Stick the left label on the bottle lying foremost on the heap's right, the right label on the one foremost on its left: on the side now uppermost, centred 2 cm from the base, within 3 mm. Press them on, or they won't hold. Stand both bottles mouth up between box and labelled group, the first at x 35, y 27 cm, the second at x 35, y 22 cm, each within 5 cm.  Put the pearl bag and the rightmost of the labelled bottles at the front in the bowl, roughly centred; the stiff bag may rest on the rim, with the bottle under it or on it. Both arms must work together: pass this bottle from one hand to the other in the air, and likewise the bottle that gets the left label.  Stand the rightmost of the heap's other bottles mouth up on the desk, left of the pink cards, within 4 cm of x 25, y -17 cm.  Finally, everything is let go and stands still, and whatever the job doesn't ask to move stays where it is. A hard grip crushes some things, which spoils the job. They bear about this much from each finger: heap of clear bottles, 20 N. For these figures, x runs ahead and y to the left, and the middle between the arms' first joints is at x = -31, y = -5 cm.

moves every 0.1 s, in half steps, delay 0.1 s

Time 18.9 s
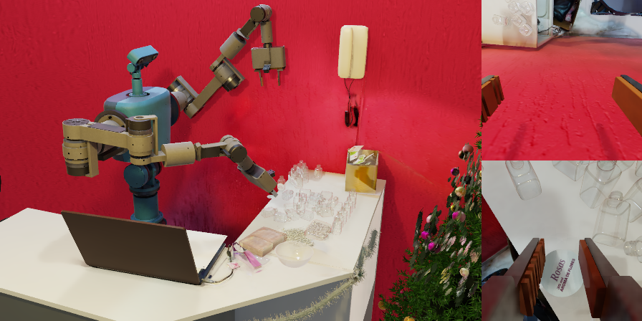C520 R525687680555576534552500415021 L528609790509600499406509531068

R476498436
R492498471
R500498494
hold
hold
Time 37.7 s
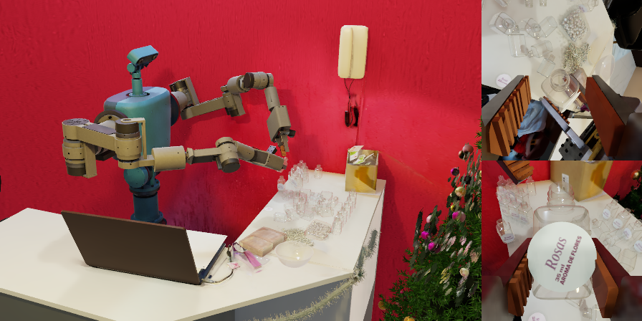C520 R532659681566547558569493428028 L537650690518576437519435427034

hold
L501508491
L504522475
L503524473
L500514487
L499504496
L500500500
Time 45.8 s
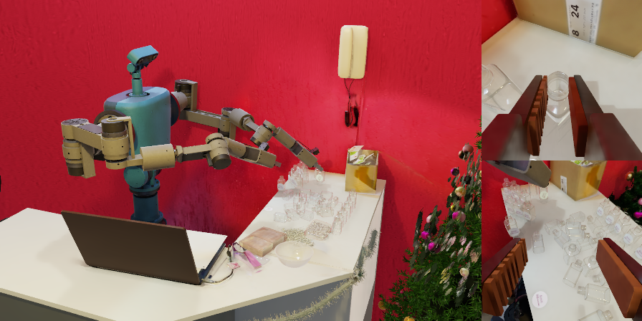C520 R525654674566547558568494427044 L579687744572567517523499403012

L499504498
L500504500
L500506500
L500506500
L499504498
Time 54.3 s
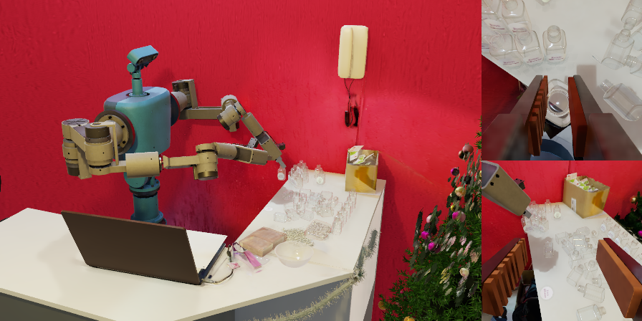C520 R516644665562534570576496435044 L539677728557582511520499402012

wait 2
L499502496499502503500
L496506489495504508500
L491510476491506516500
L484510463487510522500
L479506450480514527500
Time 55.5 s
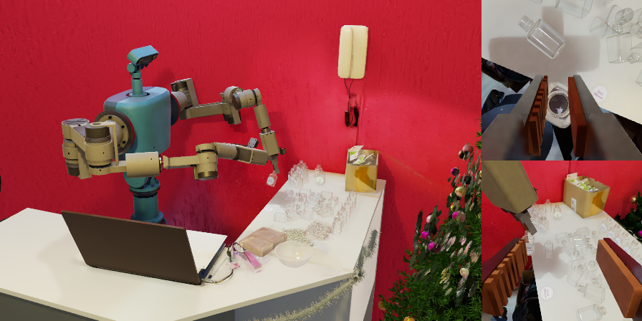C520 R516644665562534570576496435044 L530674705523593471506469405012

L486410409451510516500
L492400420454508513500
L502400435459506509500
L505408449463504505500
L504428464472502504500
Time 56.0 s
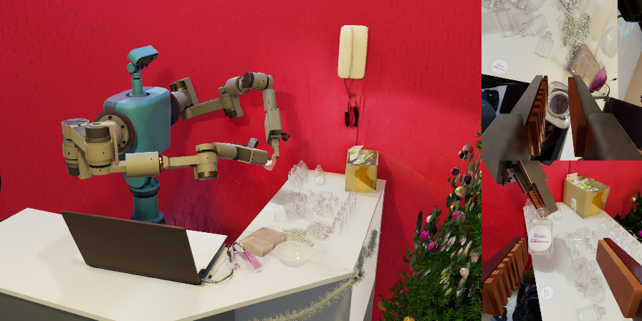C520 R516644665562534570576496435044 L528650684508574433503433426012

L504458482484500502500
L502486493
hold
hold
hold
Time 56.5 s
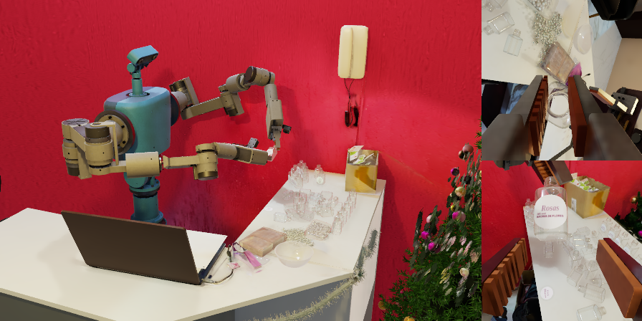C520 R516644665562534570576496435044 L529642680507567426504425433012

hold
R507504512
R518508532
R518508536499502498500
R507504519
R501500504
hold
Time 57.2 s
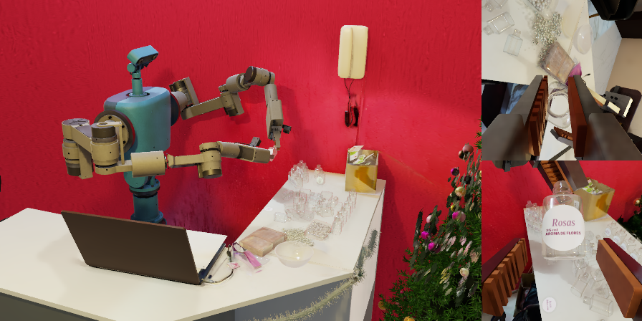C520 R518645671562533571576495435044 L529642680507567426504425433012

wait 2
R507504508
R520512520
R522512524
R509506514
hold
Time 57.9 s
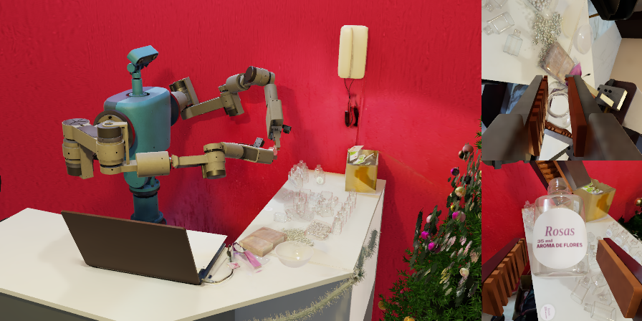C520 R522647674563533571576495435044 L529642680507567426504425433012

hold
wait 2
R500500500500500500495
R500500500500500500495
R500500500500500500494
R500500500500500500494
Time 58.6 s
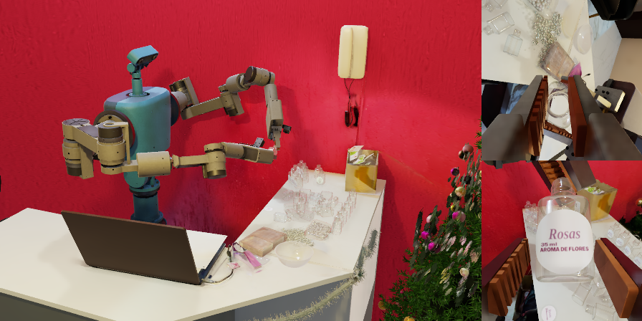C520 R522647675562534571576495435039 L529642680507567426504425433012

R500500500500500500494
R500500500500500500494
R500500500500500500494
R500500500500500500494
R500500500500500500494
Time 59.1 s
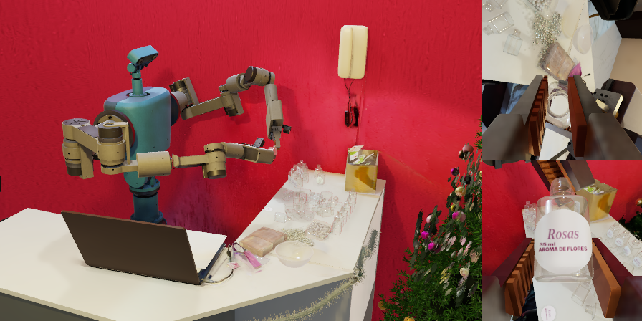C520 R522647675563533570576495435029 L529642680507567426504425433012

R500500500500500500495
hold
hold
R500500500500500500507
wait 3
L500500500500500500519
L500500500500500500519
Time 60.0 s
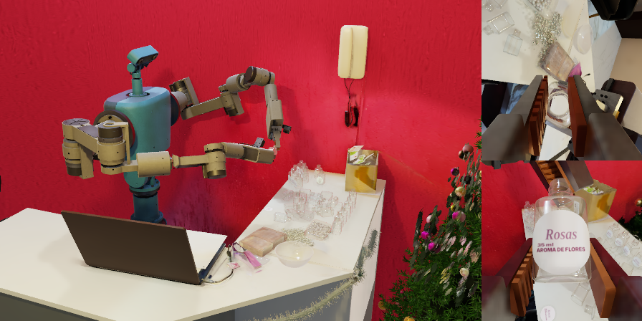C520 R522647675563533570576495435027 L529642680507567426504425433019

L500500500500500500505
hold
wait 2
L498484518
L497470533
L497466539
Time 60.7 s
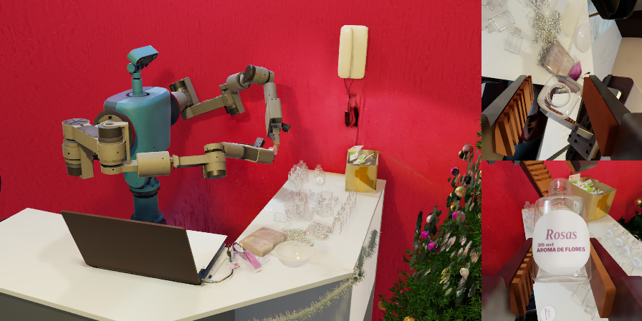C520 R522647675563533570576495435027 L528640682506567426504425434031

L497464539
L500478523
L502494506
hold
hold
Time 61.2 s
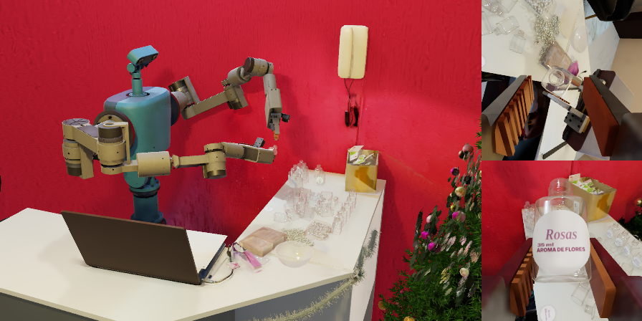C520 R522647675563533570576495435027 L528634688507566425503425434031

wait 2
R503502497
R509510490498502505500
R516522479495508510500
R520532467494512513500
R526542456494516517500
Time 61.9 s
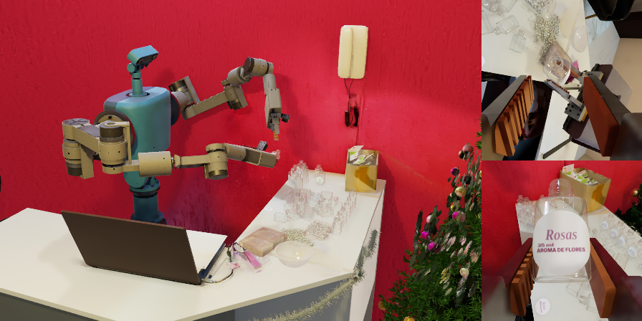C520 R525651670564538567573498432027 L528634688507566425503425434031

R532548443493522522500
R535554432491526522500
R534558419492530524500
R530558408493534526500
R527558399490538525500
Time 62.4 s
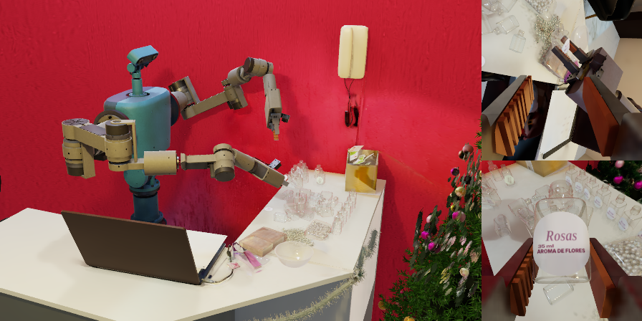C520 R533665651568557547553508415027 L528634688507566425503425434031

R523556389490542525500
R517552383492546524500
R510546381492548520500
R503540380492548518500
R495532382493548515500
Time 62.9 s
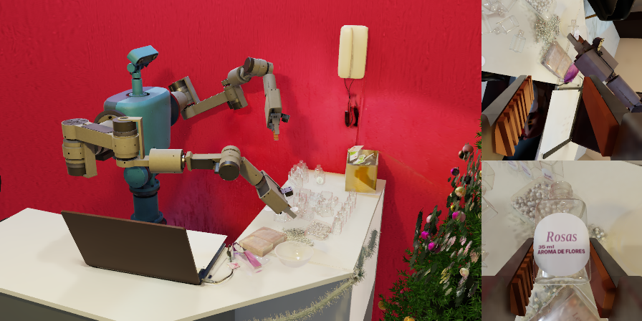C520 R538680620566574513510509401027 L528634688507566425503425434031

R487524390492546512500
R483518402493542509500
R483512413495536508500
R483506432496528506500
R487504454495522504500
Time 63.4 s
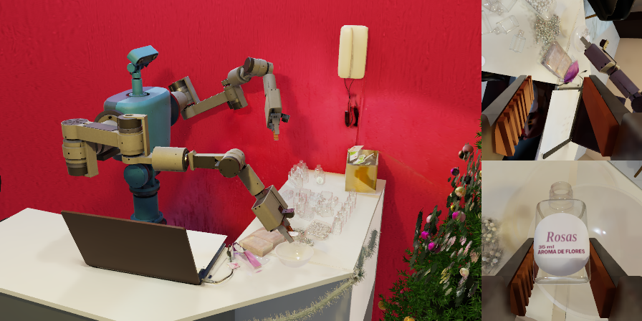C520 R534685592557580484469502405027 L528634688507566425503425434031

R492502471496512501500
R497500491
hold
hold
hold
